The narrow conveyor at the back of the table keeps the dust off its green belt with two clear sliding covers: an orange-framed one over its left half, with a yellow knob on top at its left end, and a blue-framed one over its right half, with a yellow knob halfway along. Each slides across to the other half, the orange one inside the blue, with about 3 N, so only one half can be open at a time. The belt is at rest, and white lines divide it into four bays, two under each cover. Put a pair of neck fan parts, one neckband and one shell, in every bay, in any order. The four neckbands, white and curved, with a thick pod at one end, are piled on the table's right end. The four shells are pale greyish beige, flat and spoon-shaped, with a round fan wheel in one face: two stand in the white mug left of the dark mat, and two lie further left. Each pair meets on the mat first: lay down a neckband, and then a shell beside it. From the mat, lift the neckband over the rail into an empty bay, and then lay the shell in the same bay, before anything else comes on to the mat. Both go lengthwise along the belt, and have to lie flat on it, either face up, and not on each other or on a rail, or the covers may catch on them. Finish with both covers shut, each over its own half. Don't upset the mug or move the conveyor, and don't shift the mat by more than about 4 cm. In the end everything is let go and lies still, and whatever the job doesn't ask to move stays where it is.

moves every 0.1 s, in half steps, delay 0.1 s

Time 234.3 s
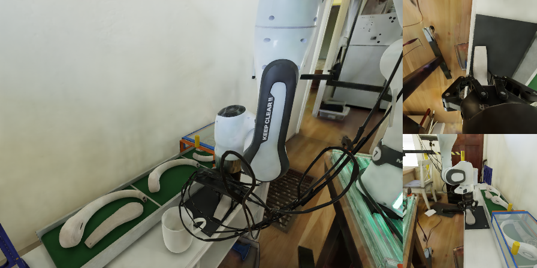C525 R518625376504599514417496555044e555460346

R514458505
R509432506
R468416524
R428408535499504498490
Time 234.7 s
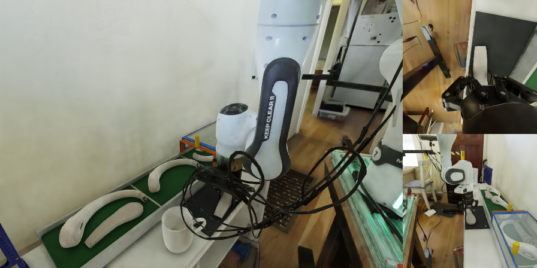C525 R518623378503599516416494554044e556459345

R389408552498510497490
R363416567498514497490
R348428578498514497490
R345438584499514496490
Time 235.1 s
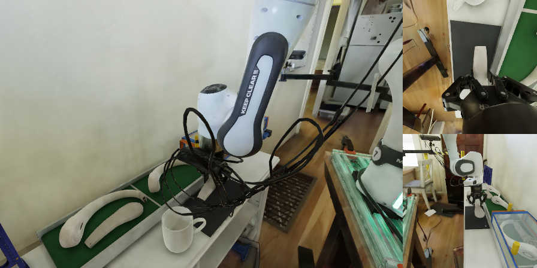C525 R503611386503599515419494558044e559455346

R360460577499512496490
R372480573501510494490
R409508552501508494490
R437528536501506494490
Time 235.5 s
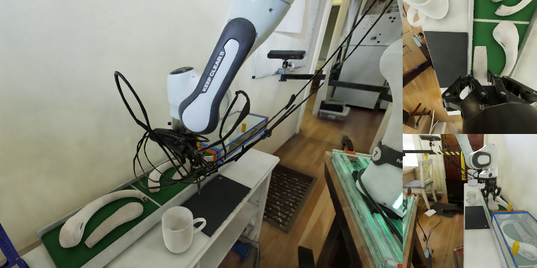C525 R483603397503599515422493562044e556458349

R465528517501504494490
R481520505499502496490
R489506499
R490496497
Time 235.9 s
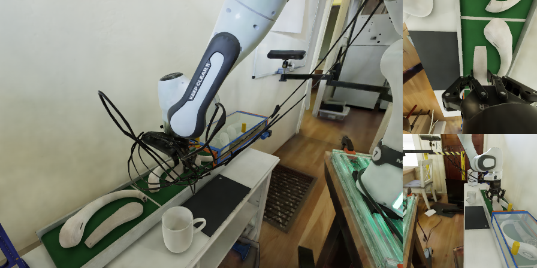C525 R478608401504599516422493562044e552465350

R490490497
R490488497
R495490496
R498494497
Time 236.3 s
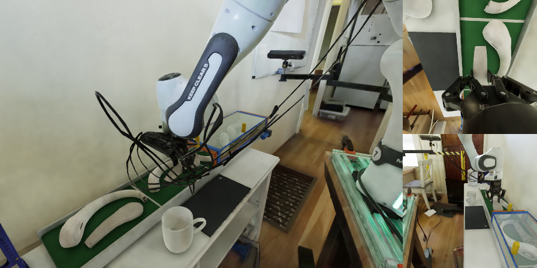C525 R477608401505599516422494562044e552465350

R500498497
hold
hold
hold
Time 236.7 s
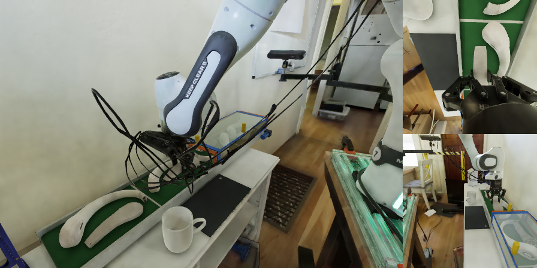C525 R477607400506599515422495563044e552466350

hold
R498514497501508492490
R491528494502512483490
R486540495503512485490
R481548502506508488490
R479552509507504492490
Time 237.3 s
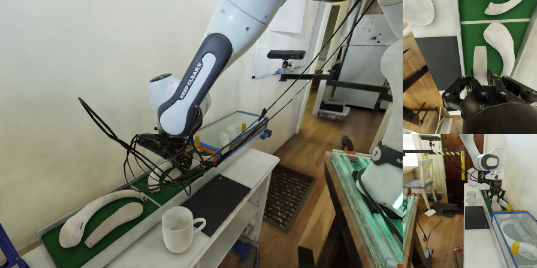C525 R477609398512598512426501567044e550468350

R479550511506502495490
R483536511506500498490
R489522509
R495510506
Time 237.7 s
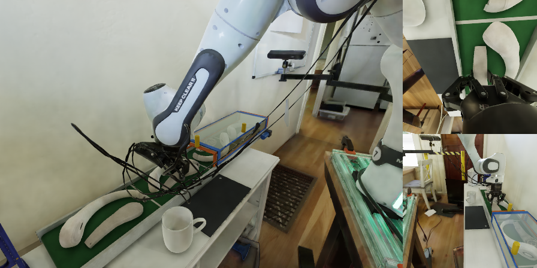C525 R475615399515598514426502568044e547474350

R498504507
R498502507
R499502506
R499502506503500500527
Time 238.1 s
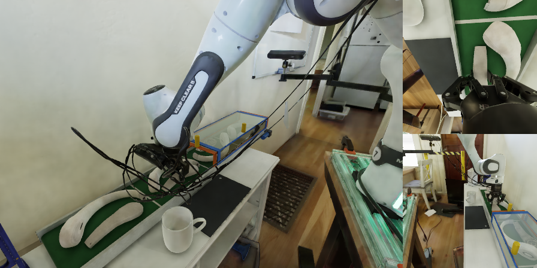C525 R475616399515598514426502567044e547475350

R499502506503500500527
R499502506503500500527
R499502506503500500519
R499502506503500500509
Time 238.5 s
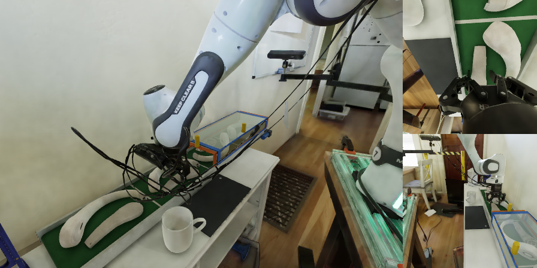C525 R475616399515598514426502568070e547475350

R499502506
R499502506
R499502506
R498502504
R497502502
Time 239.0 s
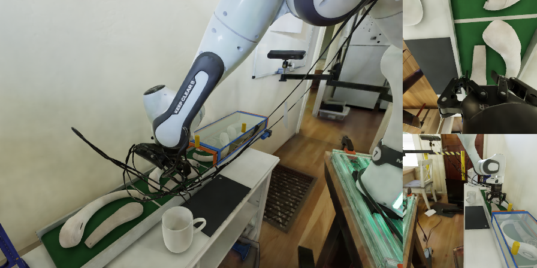C525 R475616399515598514427502568070e547475350

hold
hold
hold
hold
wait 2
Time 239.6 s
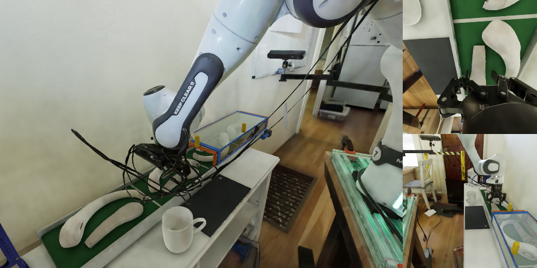C525 R475616399515598515426501568070e546476350

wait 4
R506484498
R512470496
R511432494
R510394490
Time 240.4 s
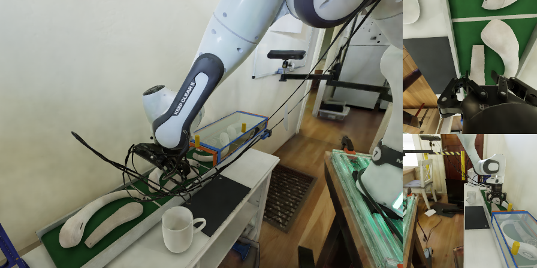C525 R474615400515598516426500567070e547475349

R511366491491476502480
R517352492484452502480
R530364497479424506484
R544380504478406507494
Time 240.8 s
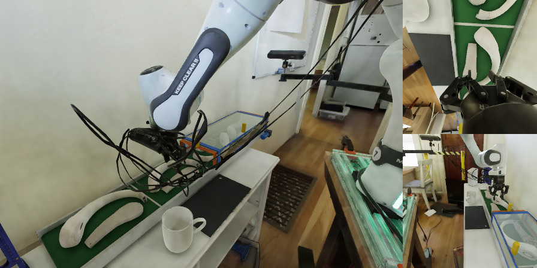C525 R471600402509598519418497557053e552466349

R553402513479392511500
R555418519481386515500
R558434526488382517500
R557444532495380519500
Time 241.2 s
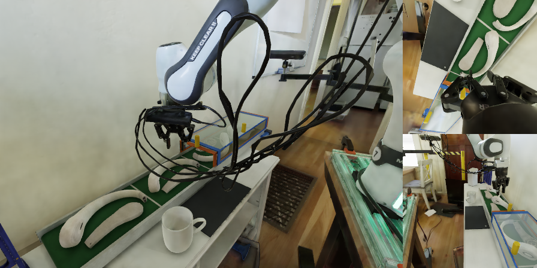C525 R474587407497599513401495509050e561453358

R558456536501378522500
R556466533505384524500
R547472519505412519500
R545476523509412521500
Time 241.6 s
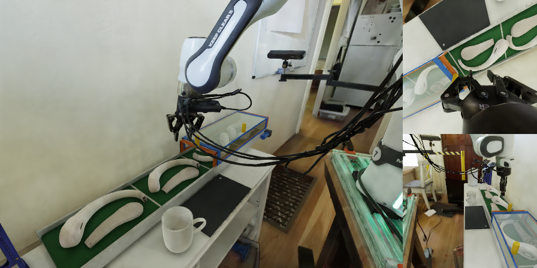C525 R480583415481598507412487454050e571447369

R541480521511412521500
R535480516512426519500
R542482528516424521500
R534482522513442517500
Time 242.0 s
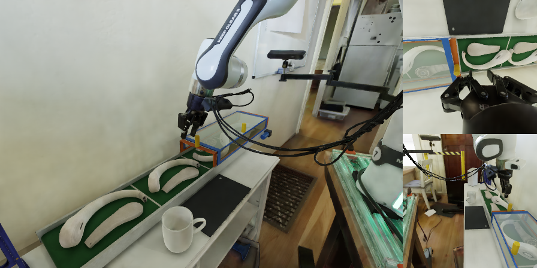C525 R484582420470595502442483420050e579445379

R538482526517432519500
R530484520515446516500
R536488533521436521500
R541496547528424527500
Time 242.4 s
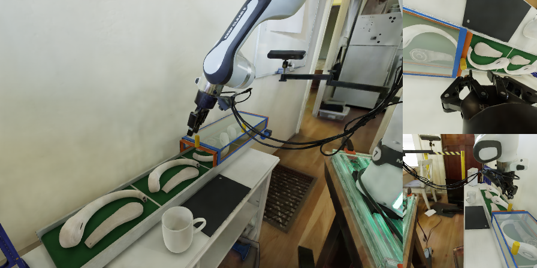C525 R488581424462593499466485407050e585445387

R541506554529426525500
R542516561528434524500
R518536547521456517500
R492550529511472511500
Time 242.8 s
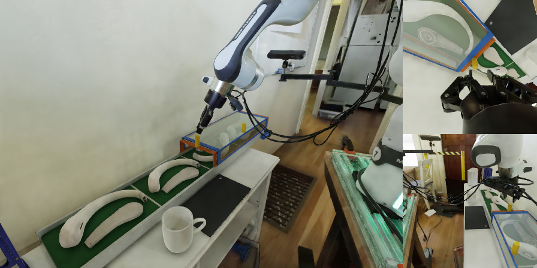C525 R494582433454589497499496400050e595448398

R474552509506484508500
R466546501505490506500
R471542505505492504500
R478538507505494504500
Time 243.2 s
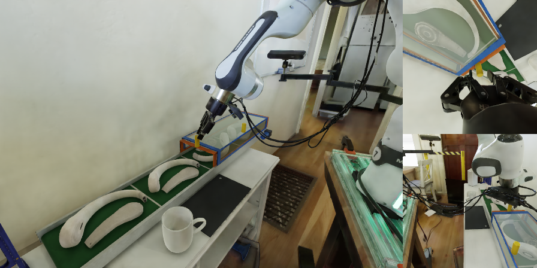C525 R493590434451587495506497400050e595455406

R485524507507494502500
R492512506507494502500
R496502505506494501500
R498496507506494501500
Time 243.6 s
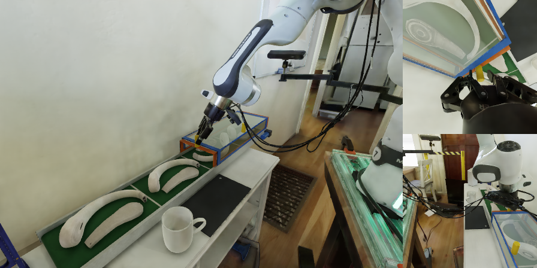C525 R492595434451587494506497400050e593459408

R498494507506494501500
R499494506506494501500
R499494506506494501460
R500494503506494501460
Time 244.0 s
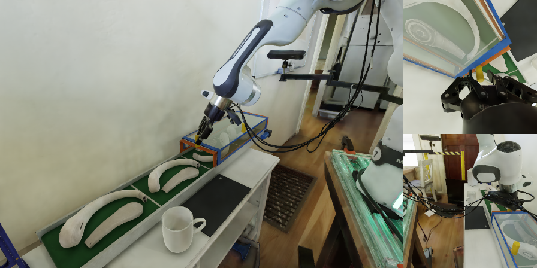C525 R492595434451587494507498400046e593459408

R500494503506496501460
R500496503503498500464
R500496503503498500475
R501496504503498500479
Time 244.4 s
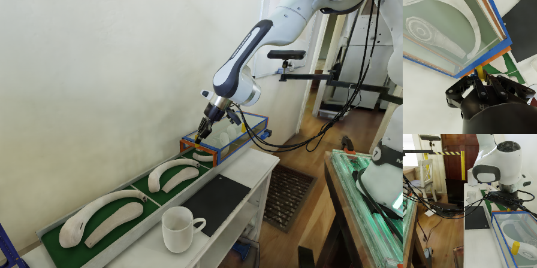C525 R491595434450587495508498400022e593459408

R501496504503498500479
R501496504503498500478
R501496504
R501496504
R501496504
R501496504
R501496504
R501496504
R501496504
R484498482
R467500460
R434500420
R404498385
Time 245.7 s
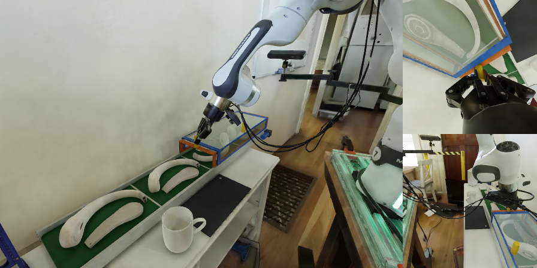C525 R490595432450587495510499400022e591459407

R385498359
R373498348
R373500348
R377500352497506500490
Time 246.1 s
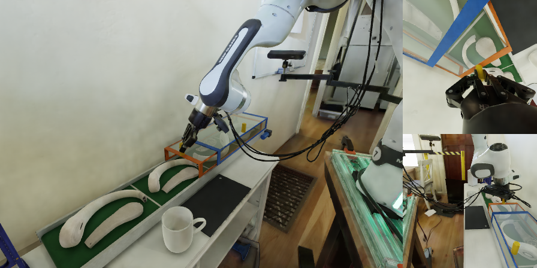C525 R474595413450587495511501401022e578460398

R379500356497506500490
R381500357497506500490
R379500356496506501490
R377500352494506499490
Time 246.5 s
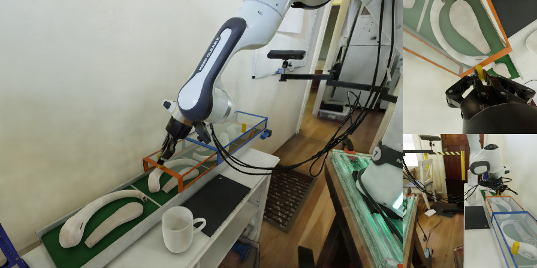C525 R457595392450587496512503401022e563462382

R373500350493506498490
R372500349493506498490
R370500347492506499490
R370500347492506499490
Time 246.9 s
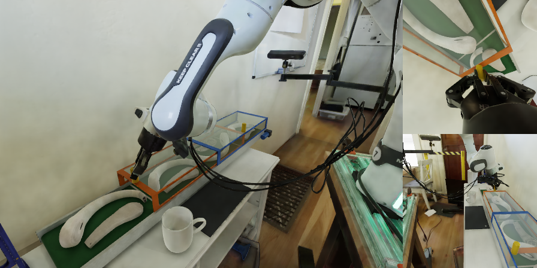C525 R440595372450587497512504401022e553466363

R370500347492506499490
R369502346492506499490
R373502350492506499490
R377502355492506499490
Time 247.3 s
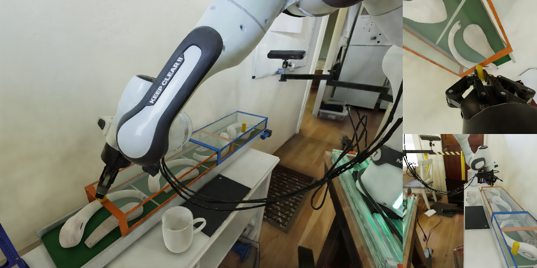C525 R423595351450587497512504401022e547475346

R395502379492506499490
R412502398492506499490
R433502425492506499490
R448502442493506498490
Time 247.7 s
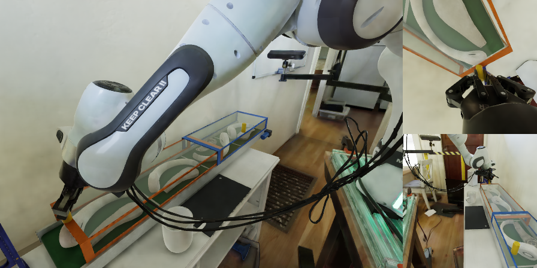C525 R410595335450586497512503401022e544487336

R458504454493508498490
R462504461493508498490
R471504472493508498490
R481504482493508498490
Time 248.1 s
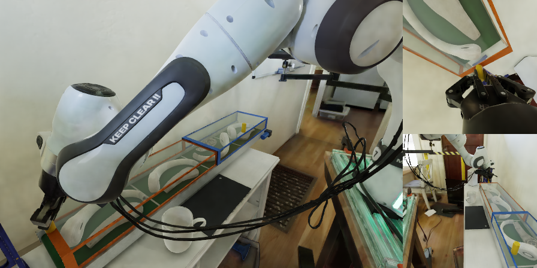C525 R405595329450586496512503401022e543493333

R487504490493508498490
R491504494495508496490
R491504494495508496490
R491504494493508498490
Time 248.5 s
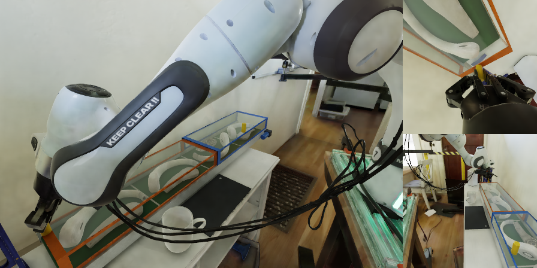C525 R404595328450586496512503401022e542495333

R491504494494508499522
R491504494494508499522
R491504494494508499522
R500512500496506498514
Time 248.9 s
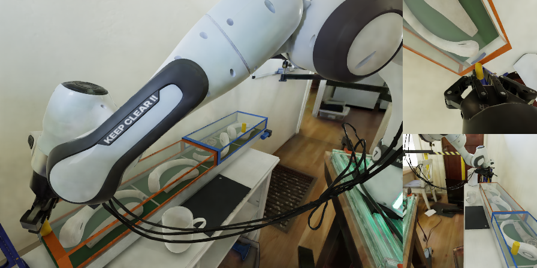C525 R402593327449586496511502401035e542496333

R506524505496504495500
R510524507499504496500
R508516507
R503504508
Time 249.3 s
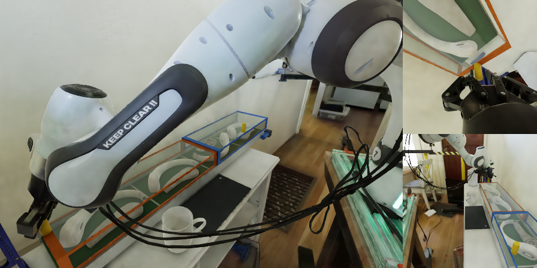C525 R403595326450586496509500400044e542497333

R502496506
R501492504
R502494503
R503496500
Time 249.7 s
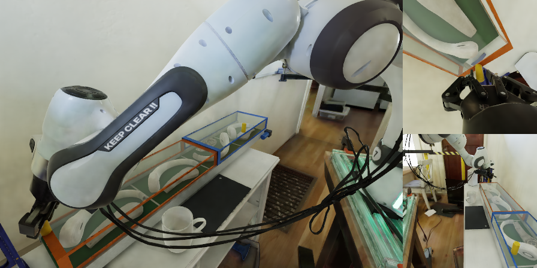C525 R402595327450586496508500400044e542498333

R504498499
R504498499
R504496499
R504496499
R504498499
R504498499
R504500499
R504500499
